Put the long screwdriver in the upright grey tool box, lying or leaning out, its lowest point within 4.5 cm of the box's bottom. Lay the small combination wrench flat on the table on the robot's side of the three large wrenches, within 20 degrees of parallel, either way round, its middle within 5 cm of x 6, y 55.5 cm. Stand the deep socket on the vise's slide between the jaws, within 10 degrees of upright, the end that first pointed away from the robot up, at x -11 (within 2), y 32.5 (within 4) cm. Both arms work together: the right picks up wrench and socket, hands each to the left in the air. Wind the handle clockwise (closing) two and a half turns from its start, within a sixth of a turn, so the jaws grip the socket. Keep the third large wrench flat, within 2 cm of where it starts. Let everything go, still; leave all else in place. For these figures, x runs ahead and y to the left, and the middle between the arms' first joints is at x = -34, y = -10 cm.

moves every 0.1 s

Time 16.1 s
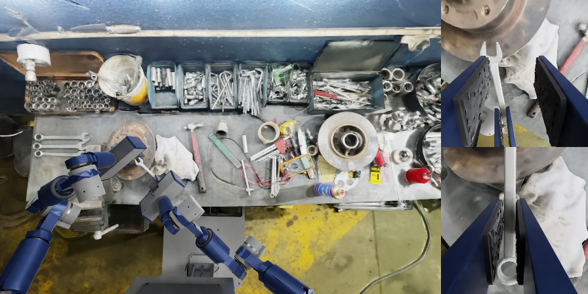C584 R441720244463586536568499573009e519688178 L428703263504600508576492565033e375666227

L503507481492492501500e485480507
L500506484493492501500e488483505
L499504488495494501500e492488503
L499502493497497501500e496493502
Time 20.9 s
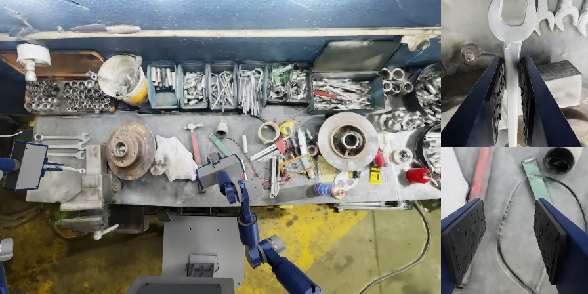C584 R498729266484591538593502536037e535698183 L341725255508600500513499599011e323670190

R545519522497511498500 L442519495499490500490
R545520521498510499500 L446530496499492500490
R545521520498510499500 L454541497500494500490
R544522519497511498500 L461548498
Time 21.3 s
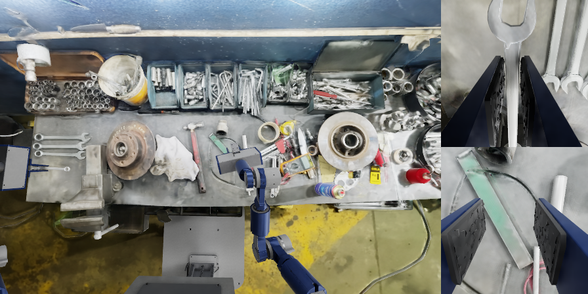C584 R517738275491593536598501521037e540699186 L319739254508600500503500600011e320670184

R537519516497509499500 L469546499
R531516513498508499500 L475543500
R521511508499505499500 L484529500
R512507504499503500500 L490517500
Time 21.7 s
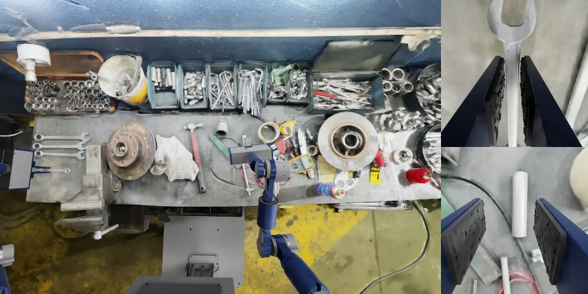C584 R529744280496594534599500511037e544699189 L309756253508600499503501600011e322673185

R506503502 L495507501
hold
hold
hold
R501507500 L500504501
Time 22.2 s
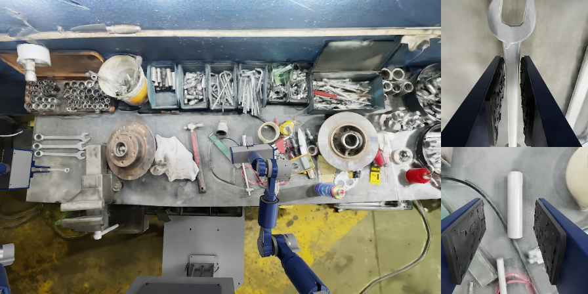C584 R530745280496594534599500510037e544699189 L308757253508600499503500600011e322673186

R502514499 L500509500
R502524498 L501511500
R503531498 L501512500
R502529498500501499494 L500510500
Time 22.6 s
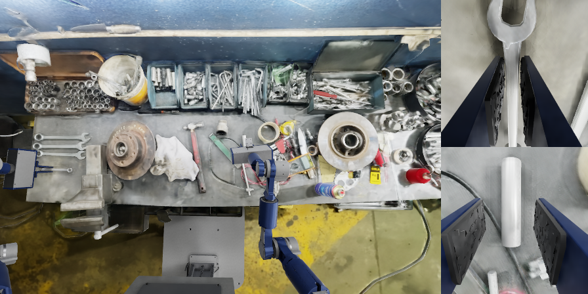C584 R531755280496594534600500510035e546701186 L308761253508600499503500600011e324674186

R501524499500501499494 L500506500
R500515500 L500503500
R500507500 L500503500
R500503500
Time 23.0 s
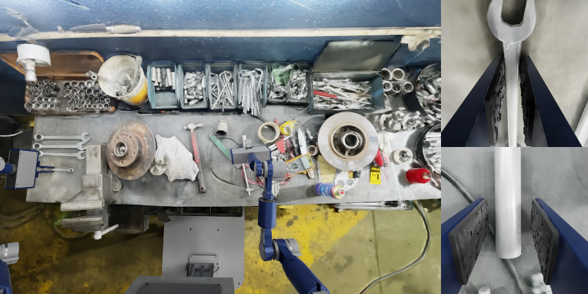C584 R531761280497594534600500509032e546702185 L308763253508600499503501600011e324675187

hold
hold
hold
R500500500500500500469 L500500500500500499516
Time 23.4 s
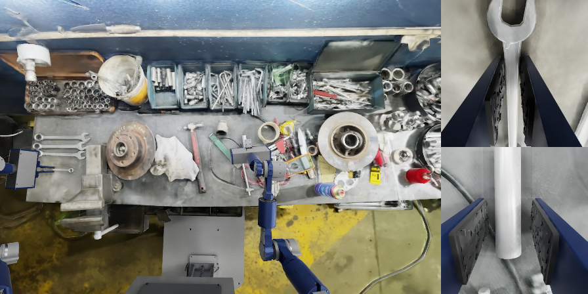C584 R531761280497594534600500509025e546702185 L308763253508600499503501600016e324675187

R500500499500500500469 L500500500500500499516
R500500500500500500484 L500500500500500500505
R500500500500500500484
R500500500500500500484
hold
R500493500 L500492500
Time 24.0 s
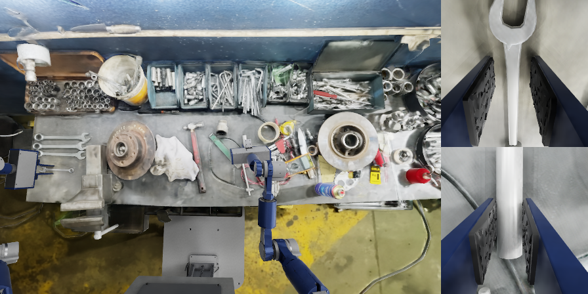C584 R531761280497594534600500509018e546702185 L308763253509600499503501600026e324674187

R500487500 L500484500
R497472499500498501490 L506468500501503499512
R495459498501497501490 L511454500502507497512
R480457493504493504490 L520448498505515494500
